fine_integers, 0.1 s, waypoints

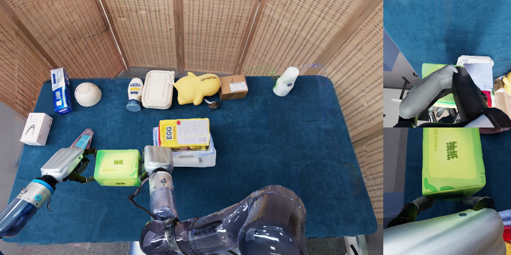R 363 134 191, -15 60 -79, 98 -2 -20, 43, tips 1 91 123, -5 128 145, -20 74 102, -28 70 78, -43 71 65. L 366 287 187, -3 -68 -74, 100 3 -7, 43, tips 3 89 124, 19 131 143, 28 80 100, 37 74 77, 49 74 66. Camera 229 -12 854, 39 -1 -92, 0 -100 1
36340,13428,19105,-18627,-17067,-4123,4257,76,9094,12349,-503,12816,14496,-2029,7414,10222,-2835,6960,7760,-4288,7097,6491,36648,28704,18706,17587,18519,-7530,4314,298,8938,12406,1918,13062,14313,2819,8010,10011,3718,7436,7706,4851,7441,6554

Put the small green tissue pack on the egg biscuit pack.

39157,9564,26115,-18528,-16890,-4293,4260,82,9094,12351,-503,12815,14496,-2029,7414,10221,-2835,6960,7760,-4288,7097,6491,39094,23000,25685,17845,18078,-7911,4322,301,8911,12440,1914,13094,14320,2819,8010,10010,3718,7436,7705,4851,7441,6554
